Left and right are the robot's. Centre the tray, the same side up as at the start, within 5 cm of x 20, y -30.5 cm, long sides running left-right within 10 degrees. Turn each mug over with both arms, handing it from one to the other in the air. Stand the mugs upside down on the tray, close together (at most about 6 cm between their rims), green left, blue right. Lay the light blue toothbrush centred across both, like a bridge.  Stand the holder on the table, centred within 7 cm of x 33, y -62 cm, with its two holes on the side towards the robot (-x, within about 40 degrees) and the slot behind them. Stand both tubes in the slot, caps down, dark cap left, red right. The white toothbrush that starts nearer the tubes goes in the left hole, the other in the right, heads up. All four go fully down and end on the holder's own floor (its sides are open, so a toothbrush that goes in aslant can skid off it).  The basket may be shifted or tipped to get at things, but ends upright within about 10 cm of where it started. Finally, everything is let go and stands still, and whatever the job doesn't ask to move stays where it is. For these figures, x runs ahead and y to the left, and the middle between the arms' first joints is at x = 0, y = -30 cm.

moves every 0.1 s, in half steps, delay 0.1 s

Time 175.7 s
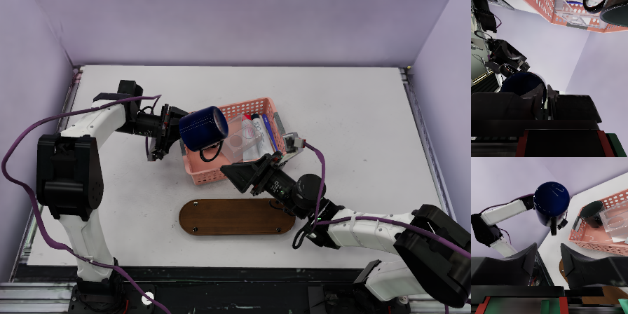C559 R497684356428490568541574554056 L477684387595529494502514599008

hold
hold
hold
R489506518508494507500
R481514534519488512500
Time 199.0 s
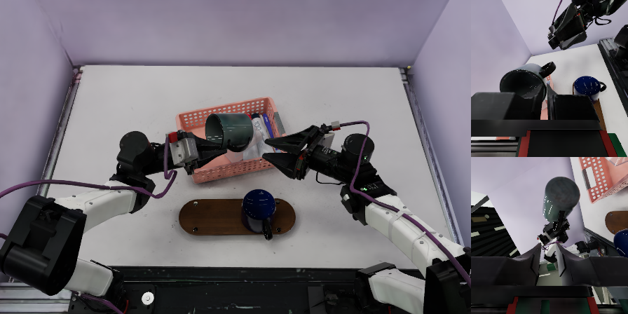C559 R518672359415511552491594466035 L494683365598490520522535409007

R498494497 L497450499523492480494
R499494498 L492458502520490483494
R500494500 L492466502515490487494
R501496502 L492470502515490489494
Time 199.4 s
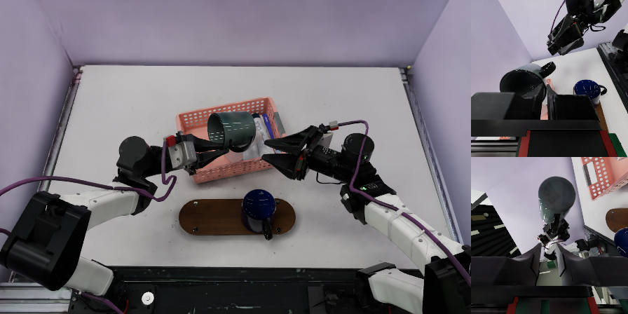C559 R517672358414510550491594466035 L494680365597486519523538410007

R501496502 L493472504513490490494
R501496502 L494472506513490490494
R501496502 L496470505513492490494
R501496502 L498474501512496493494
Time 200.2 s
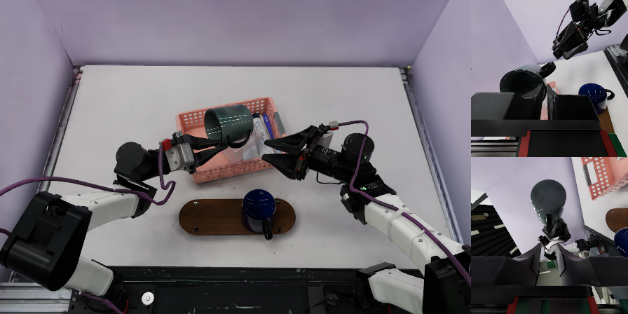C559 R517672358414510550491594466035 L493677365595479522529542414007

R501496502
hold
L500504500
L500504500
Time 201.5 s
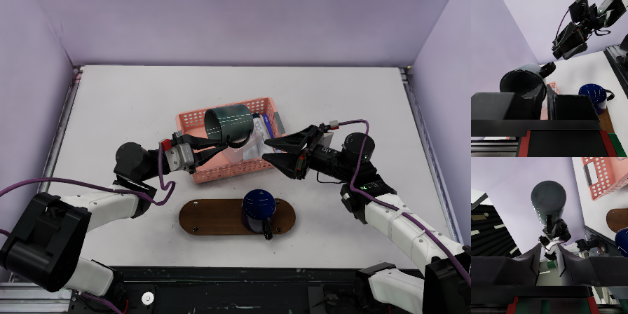C559 R518671358414510550491594466035 L493677365595480522529542414007

hold
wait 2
R485504513504496502500
R469508527506492503500
R461508532506492503500
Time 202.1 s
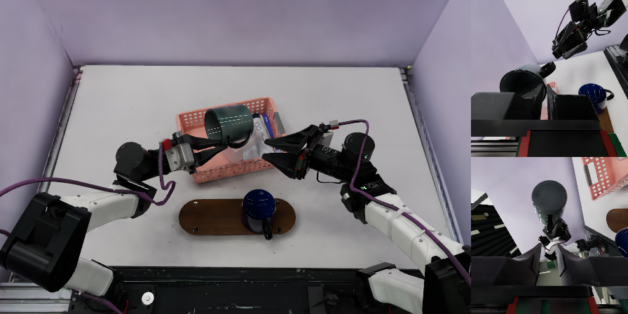C559 R517671360414510550491594467035 L493677365595480523529541414007

R459506529506494503500
R460496514507496505500
R463488512509496504500
R465494516506498503500
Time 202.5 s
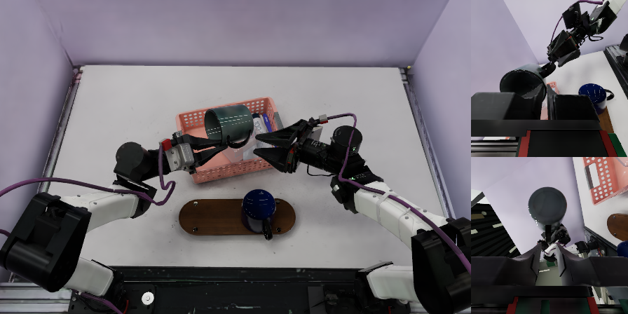C559 R512673364412509548492594467035 L493677365595480523529541414007

R466498517
R467502515
R469504514
R473502513
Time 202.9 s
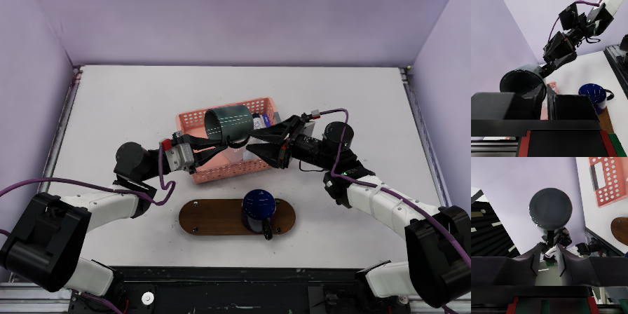C559 R507672366412508547492595468035 L493677365595480523529541414007

R475504512
R475504512
R474504511
R477504509
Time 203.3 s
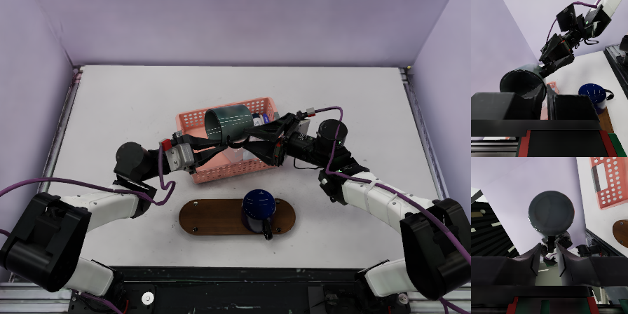C559 R505672368412508547492595469035 L493677365595480522529541414007

R484502505
R488502503
R489502502
R489502502
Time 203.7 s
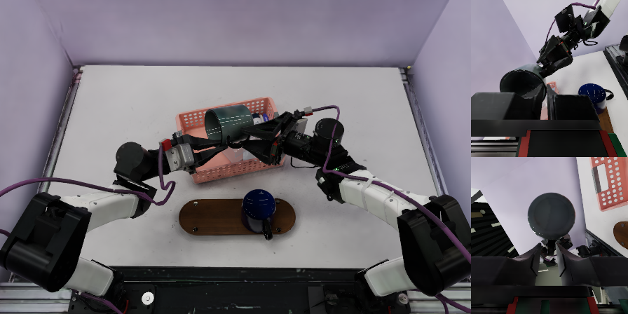C559 R505672368413508548492595469035 L493677365595480522529541414007

R488502500
R491504501
R495502499
hold
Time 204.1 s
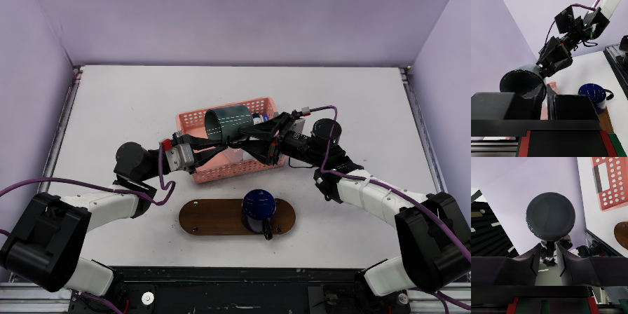C559 R503673368412508547492595469035 L493677365595480522529541414007

R500500500501502502465
R500502500498500501465
R500504500498500501476
R503500501500500500488 L502504499
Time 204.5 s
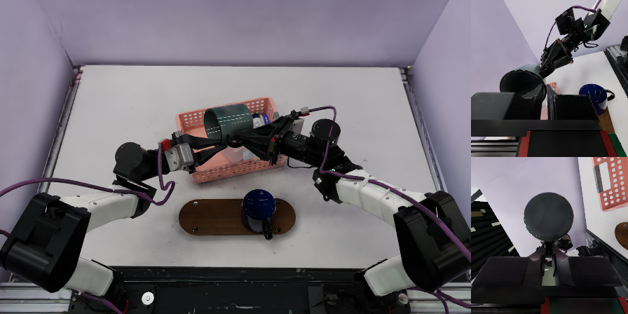C559 R503673368412507547491595469013 L493676365595479523530542414007

R503500501500502500488 L502504499
R503500501498500501488 L502504499
L502504499
L502504499
L502504499
L502504499
L502504499
L502504499
L502504499
L502504499
L502504499
L502504499
L500504500
L500504500
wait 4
L500502500499500503528
L500502500501500502528
L500502500498500501525
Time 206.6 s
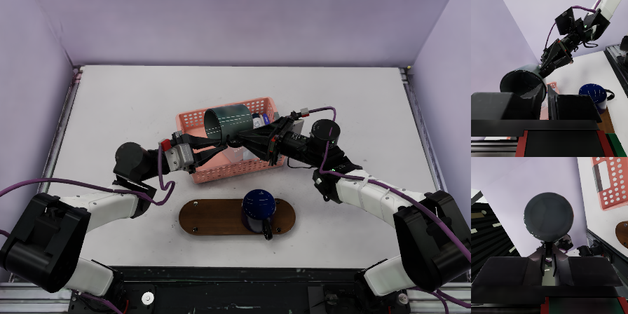C559 R503674368412509547490593464013 L493676365595479522529544415033

R499494498509500499490 L501508502494500501500
R501490497511500498490 L502510503493500500500
R501490497511500498490 L502510503493500500500
R502490499511500498490 L502510503494500501500
R501490497511500498490 L502510503494500501500
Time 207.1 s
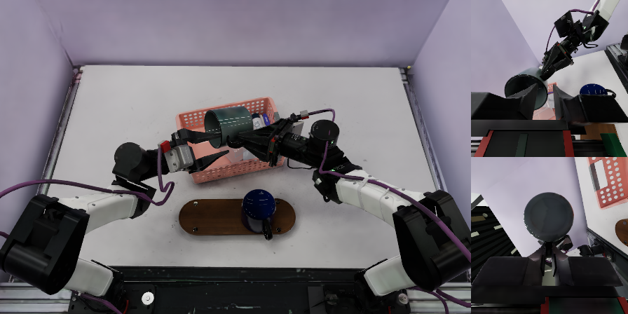C559 R503674368412509547491593464013 L493676365595479522529545415033

R499490498509500499490 L502508503494500501500
R499490498507500500490 L474502492494500501500
R502490499 L449496479
R517496506506500499490 L425488470496498500500
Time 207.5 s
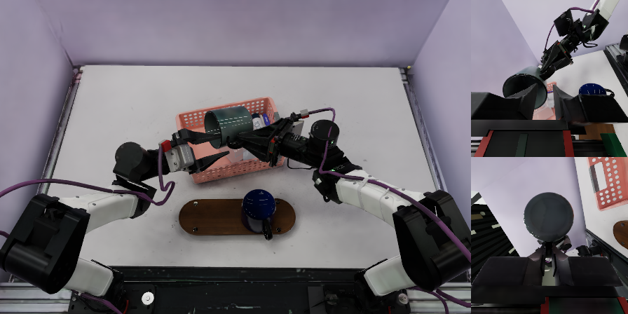C559 R503674368412509547492594467013 L492676364596480521528542414033

R532504511508502493490 L413484465495498503500
R525508499512502481490 L423490482484496509500
R512514484517502469490 L430502503472494516500
R491516464517498458490 L437518523458490524500
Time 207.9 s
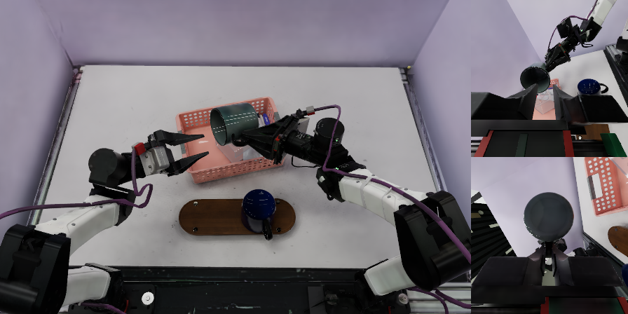C559 R507676370414512550497596472013 L479672362595482526532542415033

R482514457520500451490 L439518538453488527500
R476516458521500449490 L438518541452486528500
R480516465522504446490 L435526540450484529500
R483518471523506445490 L433534536448484530500
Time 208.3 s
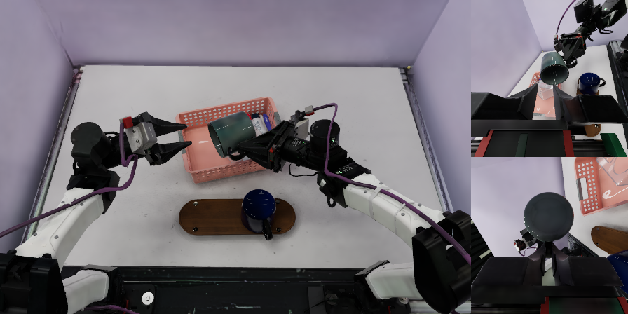C559 R502678362418526551522596485013 L469669371593500538536528411033

R486518471523508445490 L434536534448484530500
R488518472523508445490 L433540532448486530500
R490516471523508445490 L431540528448484530500
R494512473523508445490 L428538528450482529500
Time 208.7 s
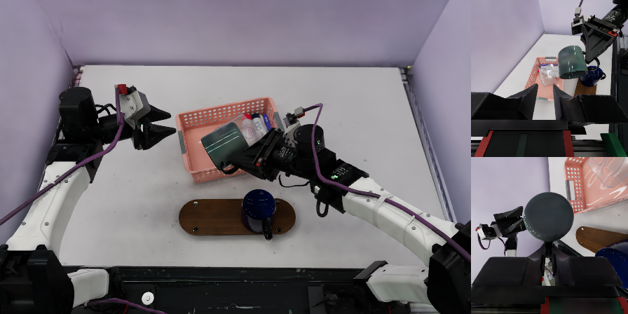C559 R499682356425539554543590494013 L461669378589519543540515410033

R496510472526508445490 L429532525451482531500
R498508473526510445490 L448528510465488523500
R499508475527510447490 L466524494477494516500
R503508477527512447490 L482522481487498510500
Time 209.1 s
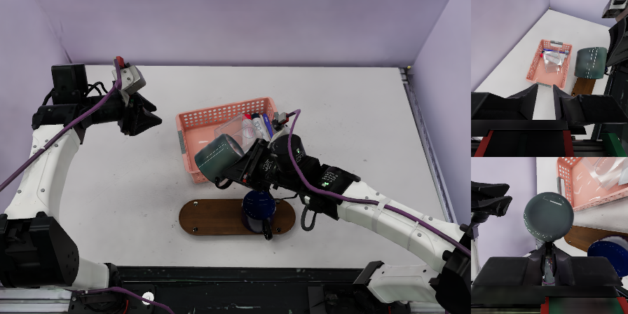C559 R495685349436550558564577505013 L454672383582536544546502411033

R503510482529514446490 L488508484496500505500
R504516484528514444490 L489500493
R503526485527516443490 L491494496
R505532485526516441490 L492492498
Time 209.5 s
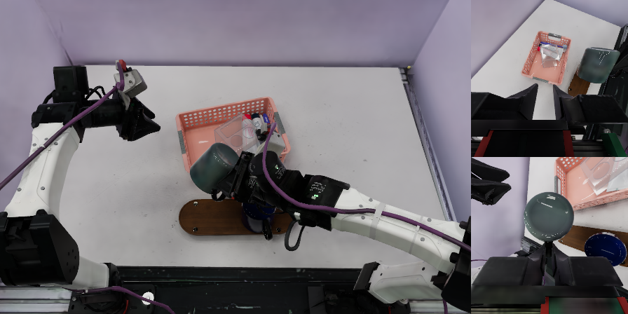C559 R492686343446554565579560516013 L453674381581540542546500411033

R510532485528518440490 L497492499
R513528486529518439490 L499490498
R515524487530518441490 L500490500
R520524486532518440490 L500490500
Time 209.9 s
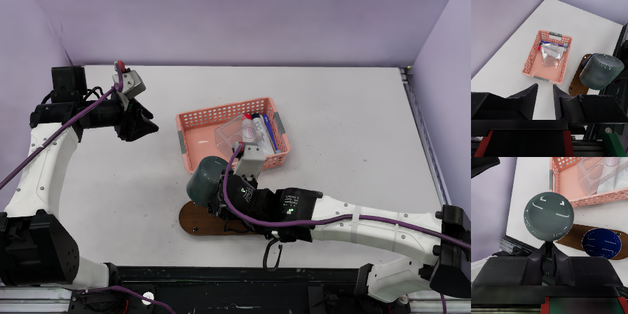C559 R488690336459558571590538521013 L452674381581540543546501411033

R523526489532520440490 L502492499
R527534491532520440490 L502494499
R531540494531520442490 L502496499
R537558504528520453490
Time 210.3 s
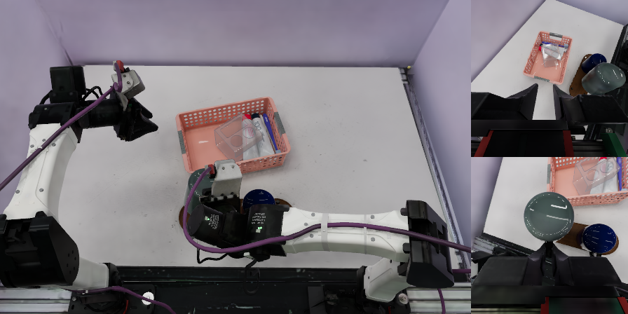C559 R485696331472558577596514524013 L452673381581539543546502411033

R541572511526518464490
R543556519522518474490
R543562522518516480490
R535562521518516483490
